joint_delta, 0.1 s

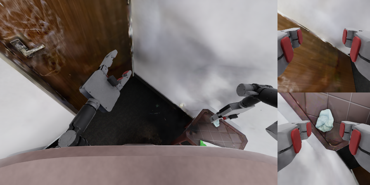R joints -59 73 -134 19 49 -45 -14, 374 -576 48, 1 0 -100, -15 99 0, 80. L joints -75 -90 158 -99 84 51 -21, 535 89 468, 93 -30 -22, -35 -49 -80, 106. Torso joints 111. Base. Camera 80 1 983, 48 0 -88, 0 -100 0

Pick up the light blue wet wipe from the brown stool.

R499499500501500499500500 L500500507492492508510500 T494 B500500500
